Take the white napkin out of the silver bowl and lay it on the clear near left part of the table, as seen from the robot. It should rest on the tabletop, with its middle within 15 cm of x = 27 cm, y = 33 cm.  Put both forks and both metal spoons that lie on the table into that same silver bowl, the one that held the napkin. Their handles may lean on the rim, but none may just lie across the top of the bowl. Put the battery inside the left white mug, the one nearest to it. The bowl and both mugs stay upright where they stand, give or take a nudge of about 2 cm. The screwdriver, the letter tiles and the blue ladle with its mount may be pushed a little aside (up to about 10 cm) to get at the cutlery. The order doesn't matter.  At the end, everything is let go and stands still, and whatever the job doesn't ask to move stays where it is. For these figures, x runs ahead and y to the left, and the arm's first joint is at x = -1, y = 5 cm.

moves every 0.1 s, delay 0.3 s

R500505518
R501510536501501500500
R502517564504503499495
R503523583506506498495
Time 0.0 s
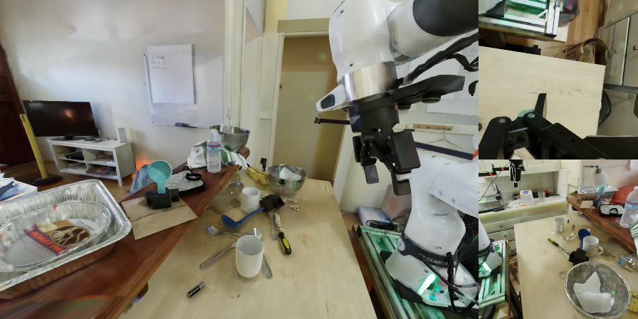C520 R570543329524592470482474405089e671475359

R505526593508508498492
R505527595510510498495
R505527595512511498491
R503528595513512498494
R502528595513512498490
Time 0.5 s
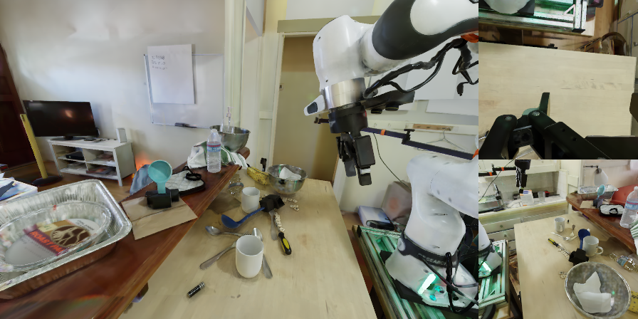C520 R571551357524594475473482405079e670475358

R501528595513512498494
R501528596513512499491
R501529596513512499494
R501528596513512499490
R501528597513512499494
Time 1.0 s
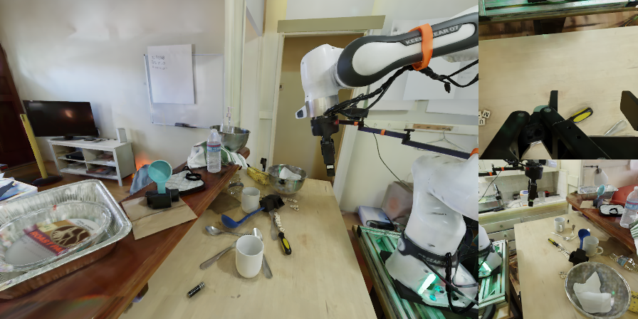C520 R573560392523596486457498410065e664473358

R500526598513513499491
R499525599514513499495
R498524600514514499492
R497524601514515499495
R497525601514515499500
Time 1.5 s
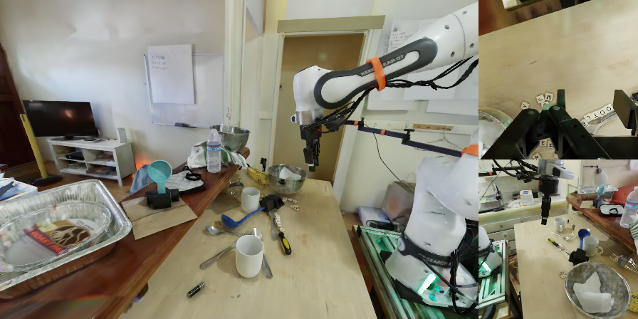C520 R575571427522598498443511419050e652471362

R497525602514515500500
R498526603514514500500
R498526604513514500500
R498526598511511499500
R498525593509508499500
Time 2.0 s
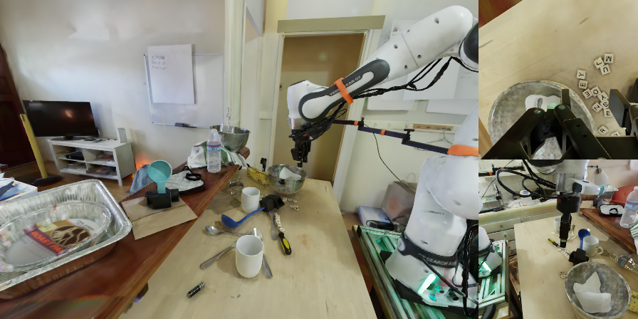C520 R576580462521597510429522433046e637471373

R497524573506505498500
R496524554504503499500
R494516533
R494508519
R495501511
